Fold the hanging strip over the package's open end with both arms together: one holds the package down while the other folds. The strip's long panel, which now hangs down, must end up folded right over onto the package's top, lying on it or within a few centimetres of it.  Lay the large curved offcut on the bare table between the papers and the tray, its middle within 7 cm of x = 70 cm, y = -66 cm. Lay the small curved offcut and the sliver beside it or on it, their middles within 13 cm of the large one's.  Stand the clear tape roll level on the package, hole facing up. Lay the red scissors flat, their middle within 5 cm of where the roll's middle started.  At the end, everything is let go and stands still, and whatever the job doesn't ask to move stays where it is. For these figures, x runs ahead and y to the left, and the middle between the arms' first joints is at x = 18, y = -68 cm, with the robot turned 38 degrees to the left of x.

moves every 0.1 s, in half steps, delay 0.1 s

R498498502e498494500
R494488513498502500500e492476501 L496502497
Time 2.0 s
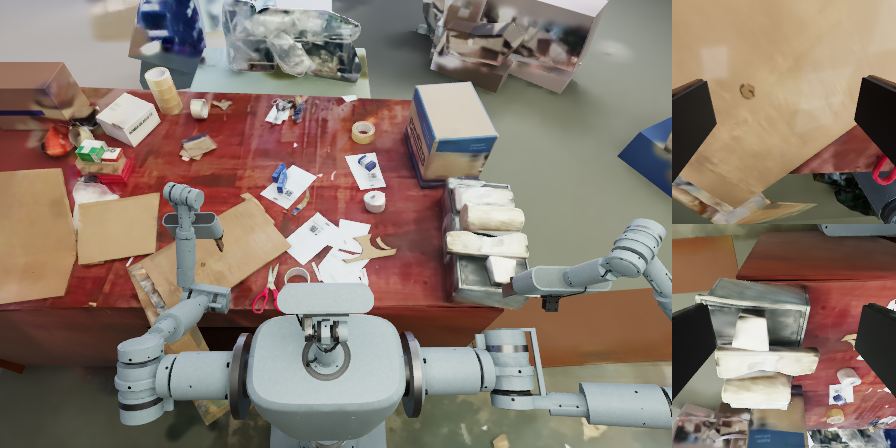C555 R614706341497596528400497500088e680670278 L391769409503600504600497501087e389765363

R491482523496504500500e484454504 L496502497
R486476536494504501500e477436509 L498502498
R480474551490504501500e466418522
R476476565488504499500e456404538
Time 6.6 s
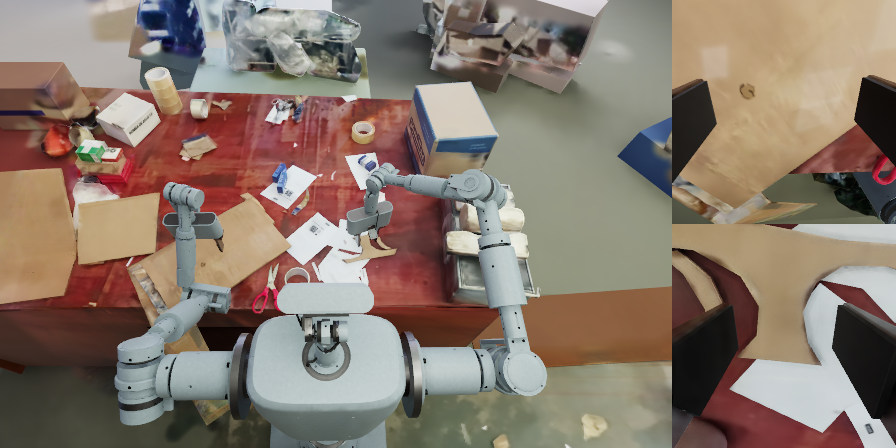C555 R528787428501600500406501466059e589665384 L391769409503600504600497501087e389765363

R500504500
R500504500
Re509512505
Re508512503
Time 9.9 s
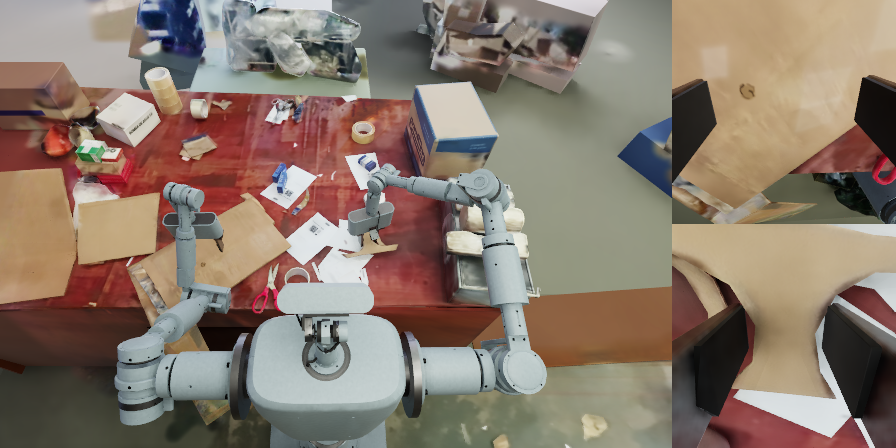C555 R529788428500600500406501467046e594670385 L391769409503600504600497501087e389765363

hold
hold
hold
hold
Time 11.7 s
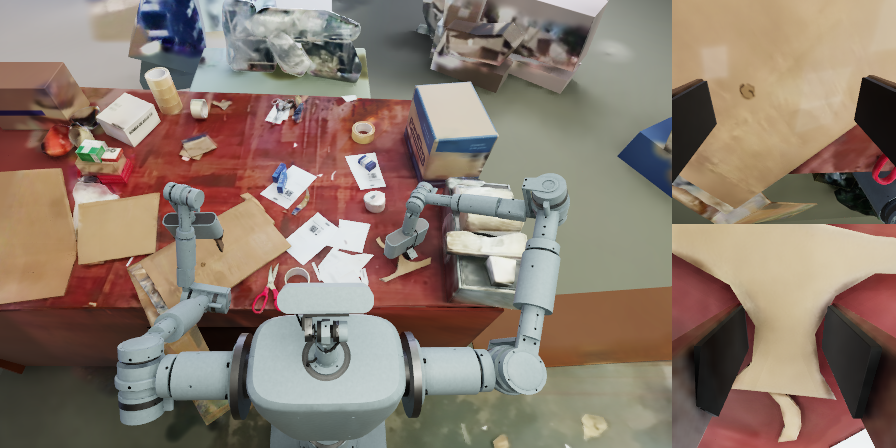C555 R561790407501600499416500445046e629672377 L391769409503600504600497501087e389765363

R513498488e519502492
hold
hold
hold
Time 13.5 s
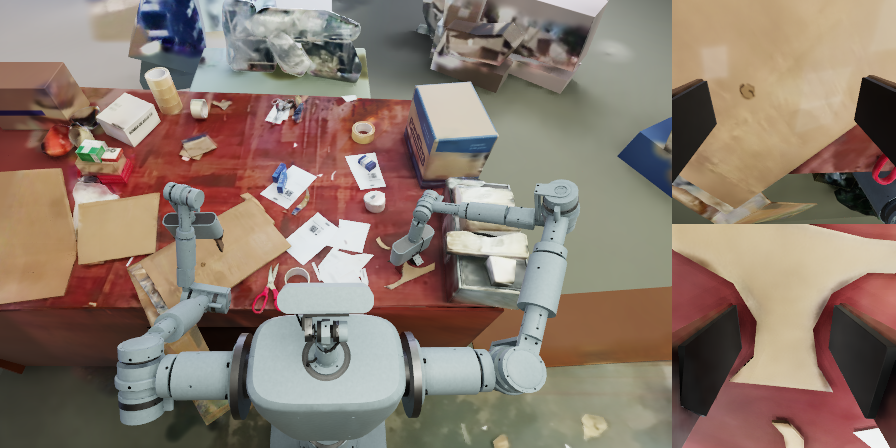C555 R563794406501600500417500444054e634677376 L391769409503600504600497501087e389765363

hold
hold
R500488500500500500491
R500476500500500500491
R500474500
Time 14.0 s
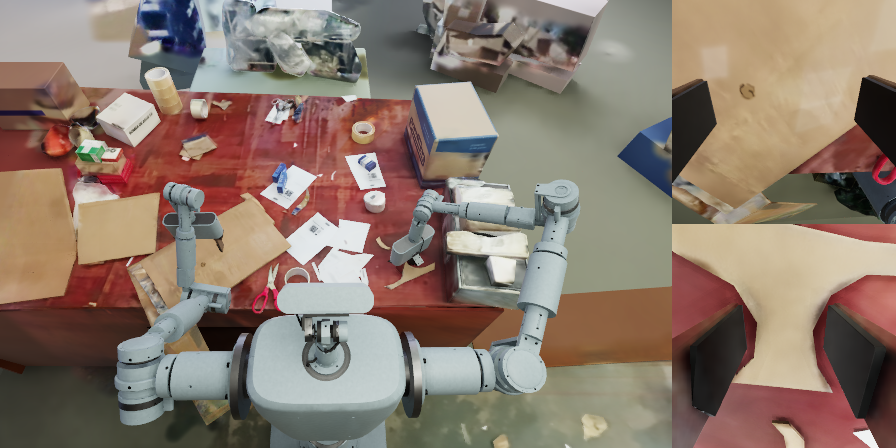C555 R563793406501600499417500444046e635676375 L391769409503600504600497501087e389765363

R500480500
R500492500
hold
hold
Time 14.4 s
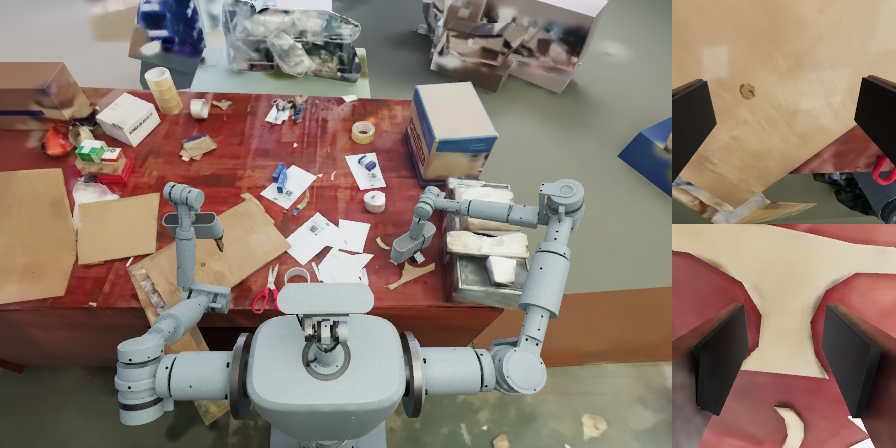C555 R563790406501600500417500444046e634676376 L391769409503600504600497501087e389765363

hold
R490496517e491506507
R467488558504500500500e467522524
R439480596506502499500e442542539
R420480602504506500500e421556548
R414482591500508502500e416560542
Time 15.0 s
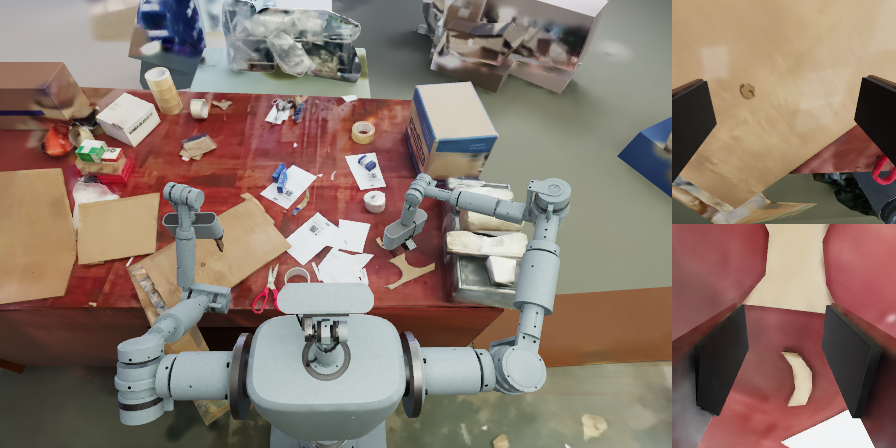C555 R553786423502600503416503446046e626682380 L391769409503600504600497501087e389765363

R427490563494508503500e425556533
R453496532494506503500e452538520
R481500508e483514506
R494502503
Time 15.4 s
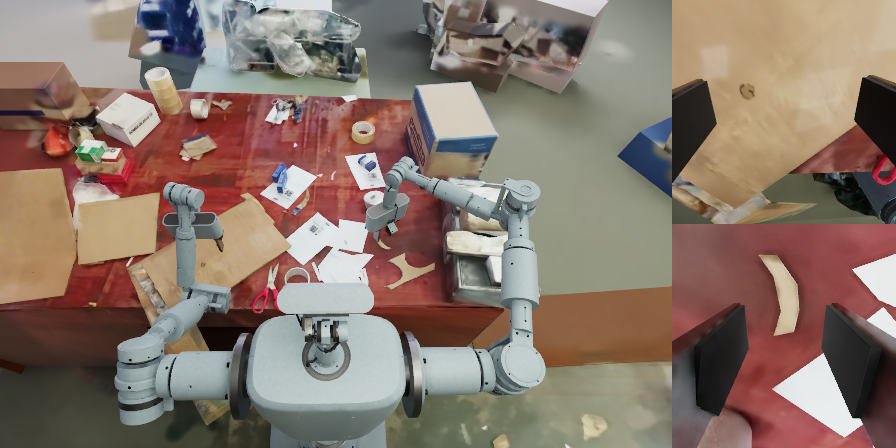C555 R543784432500600500414500449046e615690386 L391769409503600504600497501087e389765363

hold
hold
hold
hold
R500502500500500500488
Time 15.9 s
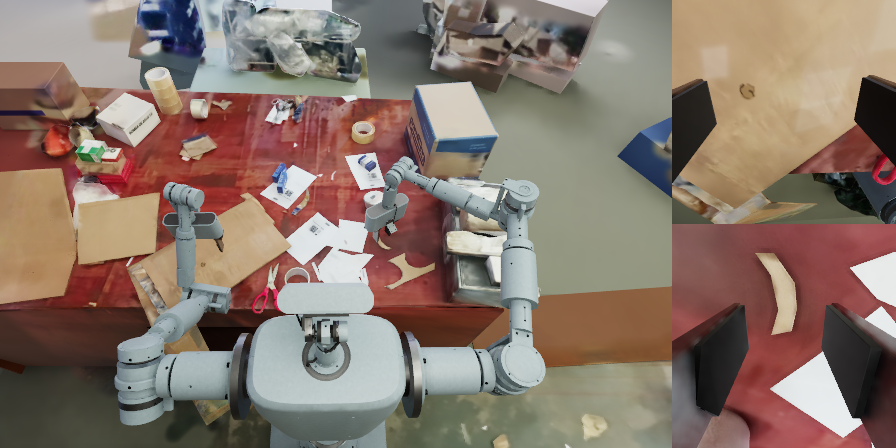C555 R543784432500600500414500449046e614690386 L391769409503600504600497501087e389765363

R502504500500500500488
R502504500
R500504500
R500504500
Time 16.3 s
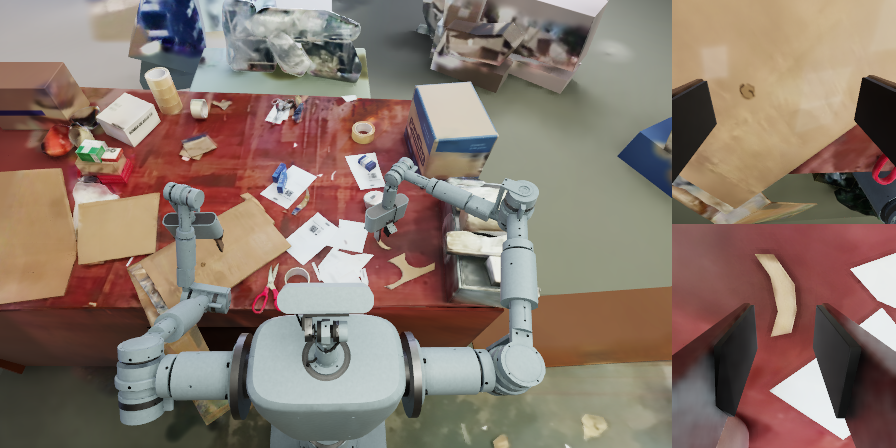C555 R543785432500600500414500449035e614690386 L391769409503600504600497501087e389765363

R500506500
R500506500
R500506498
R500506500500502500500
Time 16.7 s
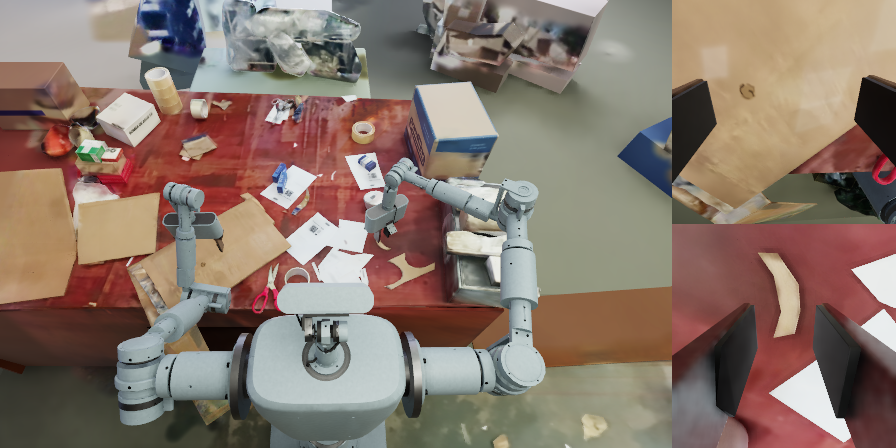C555 R543786432500600500414500449035e614691386 L391769409503600504600497501087e389765363

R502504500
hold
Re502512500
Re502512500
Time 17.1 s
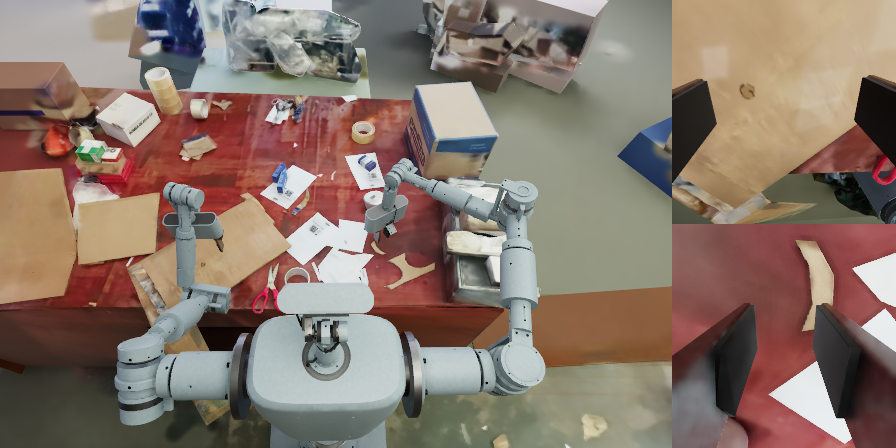C555 R543787432501600500414501449035e614691386 L391769409503600504600497501087e389765363

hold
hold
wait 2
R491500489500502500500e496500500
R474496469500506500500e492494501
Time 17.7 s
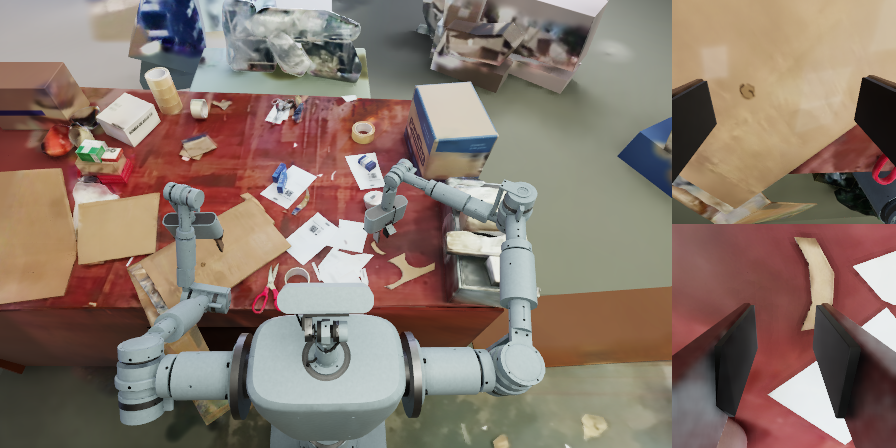C555 R542787431501600500413500450035e614692386 L391769409503600504600497501087e389765363

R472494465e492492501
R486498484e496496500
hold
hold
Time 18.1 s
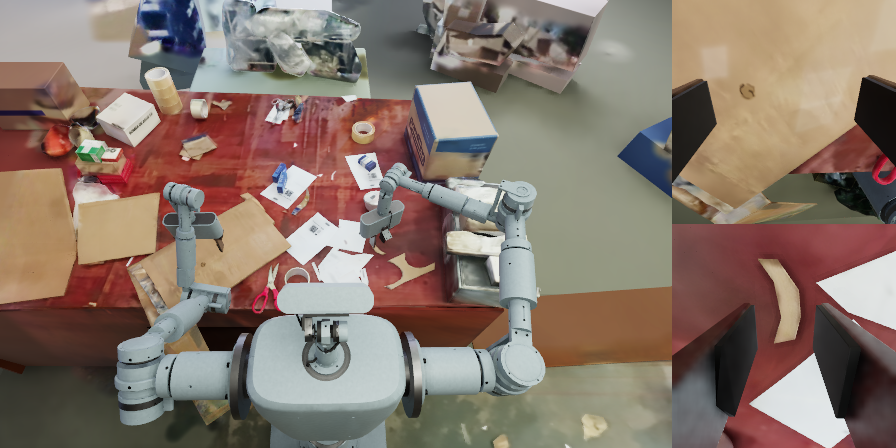C555 R538786426500600499412500452035e613692386 L391769409503600504600497501087e389765363

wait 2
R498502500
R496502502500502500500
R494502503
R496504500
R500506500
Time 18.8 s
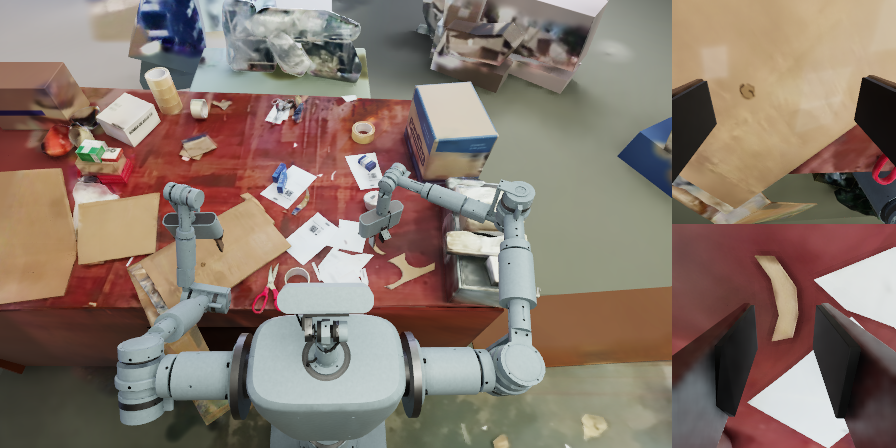C555 R538786427500600499412500452035e613692386 L391769409503600504600497501087e389765363

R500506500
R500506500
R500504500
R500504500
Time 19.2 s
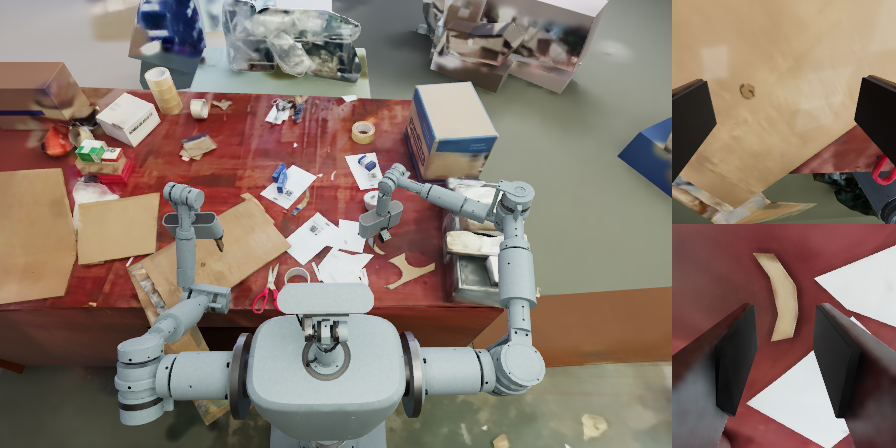C555 R537787427500600500412500452035e612692387 L391769409503600504600497501087e389765363

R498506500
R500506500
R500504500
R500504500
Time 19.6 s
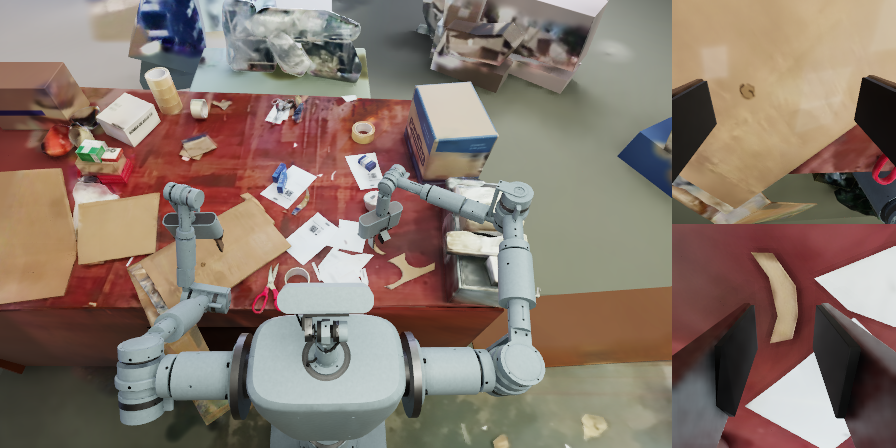C555 R537788427500600500412500452035e612693387 L391769409503600504600497501087e389765363

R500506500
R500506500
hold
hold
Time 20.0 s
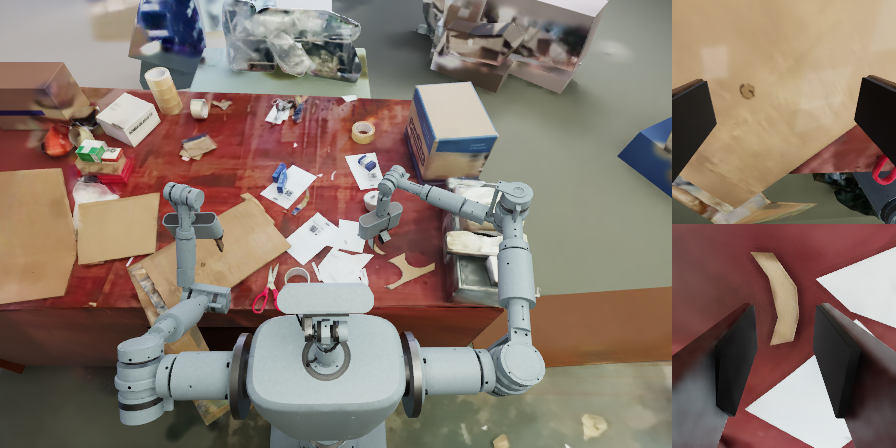C555 R537789427500600500412500452035e612693387 L391769409503600504600497501087e389765363

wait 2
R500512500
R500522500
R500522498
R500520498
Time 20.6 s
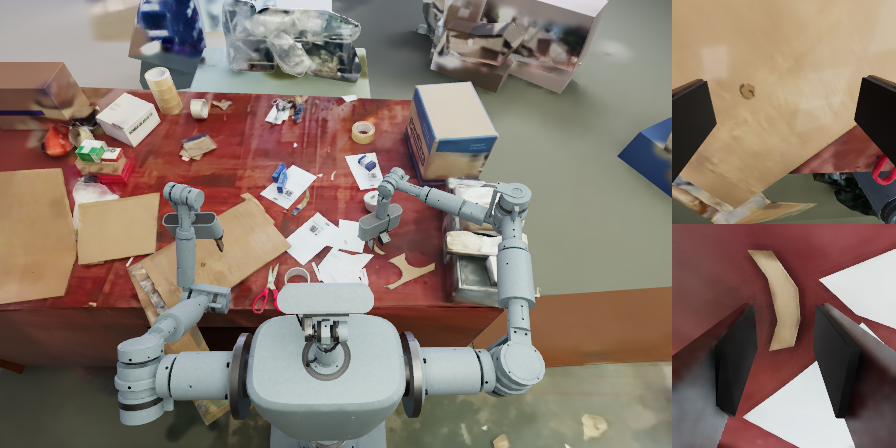C555 R537792427500600500412500452035e612695387 L391769409503600504600497501087e389765363

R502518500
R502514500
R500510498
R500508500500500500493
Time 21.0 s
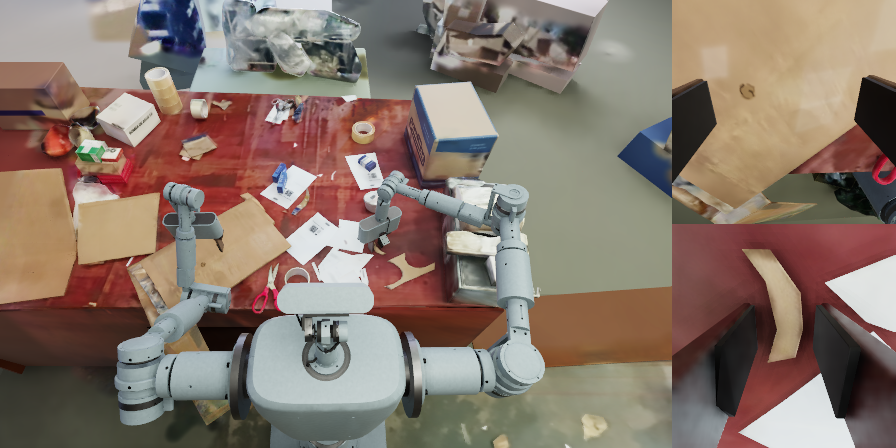C555 R538796427500600500412500452035e612697387 L391769409503600504600497501087e389765363

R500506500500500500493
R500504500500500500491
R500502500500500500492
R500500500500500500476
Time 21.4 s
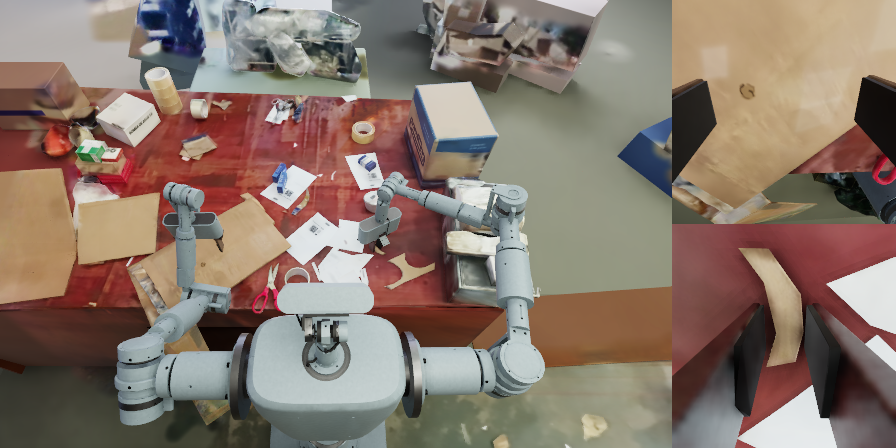C555 R538796427500600500412500453022e612697387 L391769409503600504600497501087e389765363

R500500500500500500478
R500500500500500500481
R500500500500500500481
R500500500500500500481
R500488500
R500476500
R500472502
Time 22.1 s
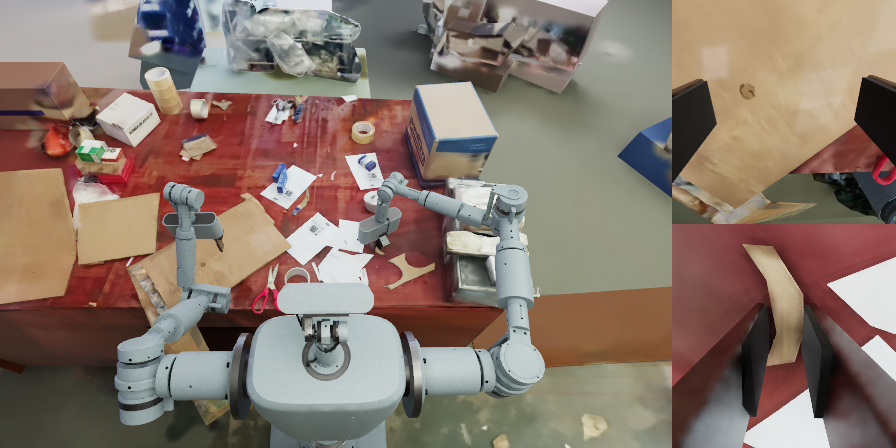C555 R538796427500600500412500453020e612697387 L391769409503600504600497501087e389765363

R500472502
R500480500
R498492500
hold
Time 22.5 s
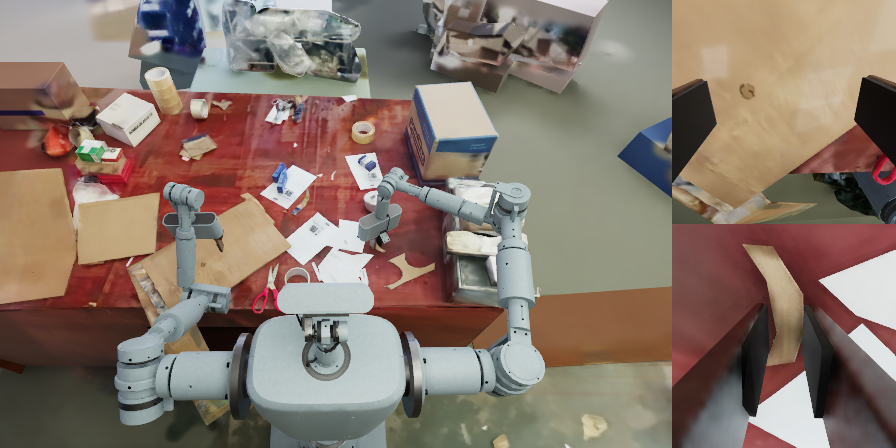C555 R537791427501600500412500452020e614694386 L391769409503600504600497501087e389765363

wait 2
R543498503500512500490e535498492
R629496500500540500490e609496465
R690496491500558500490e656496439
R656498487500548500490e626498440
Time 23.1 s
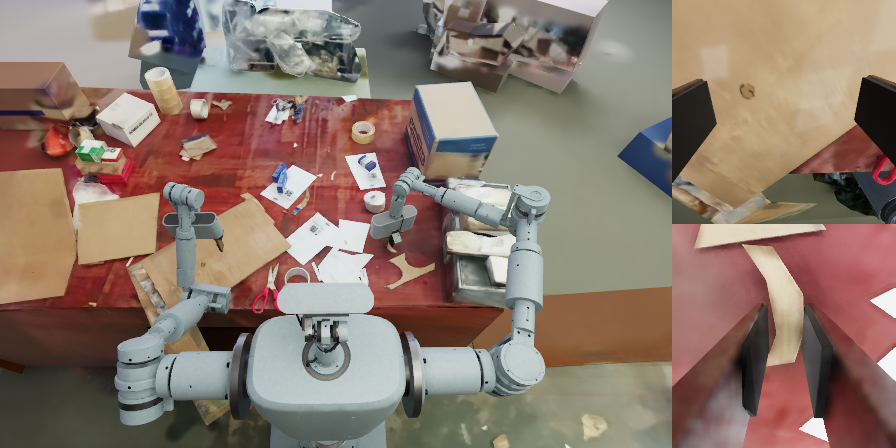C555 R560790426500600500403500476020e626694382 L391769409503600504600497501087e389765363

R568498492500520500490e553500471
R512500499
hold
hold
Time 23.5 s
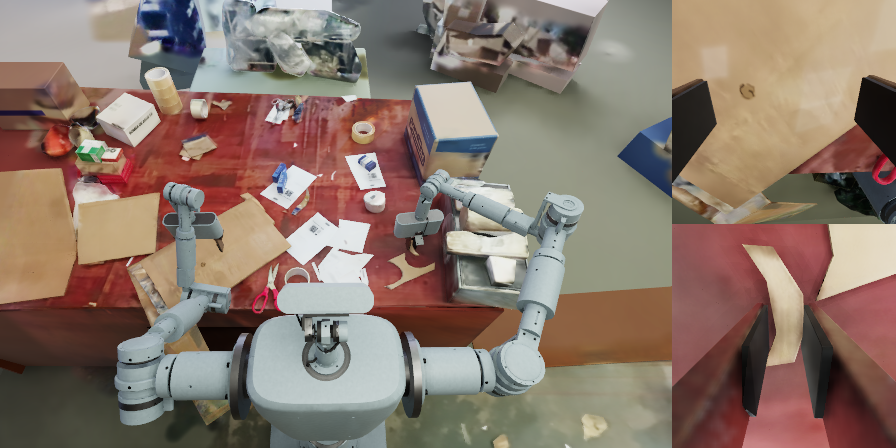C555 R570790425501600499401501486020e639694376 L391769409503600504600497501087e389765363

hold
R500510500
R500518500
R500518500
R500516500
R500512500
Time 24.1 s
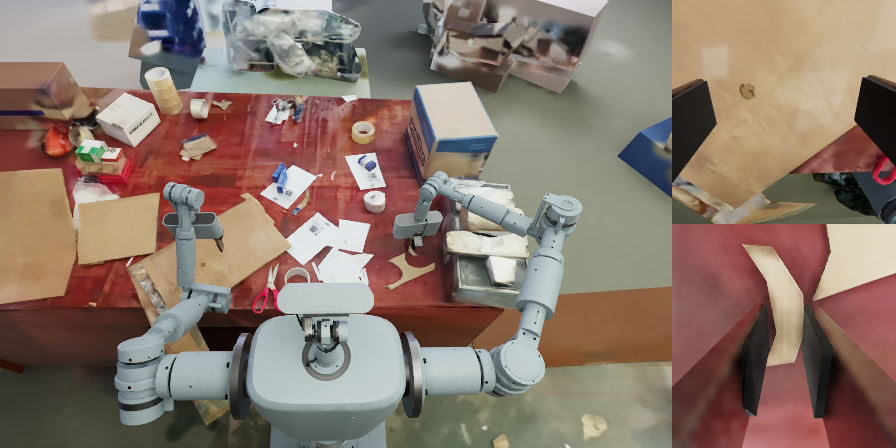C555 R569793425500600500401500486020e639695376 L391769409503600504600497501087e389765363

R502510498
R502510498
R500506500500500500514
R500502500500500500511
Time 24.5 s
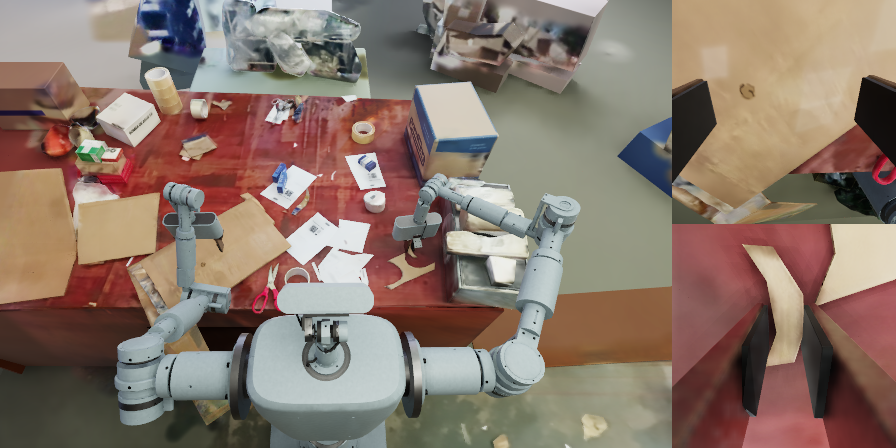C555 R569795425500600500401500486025e638696376 L391769409503600504600497501087e389765363

R500500500500500500505
hold
hold
hold
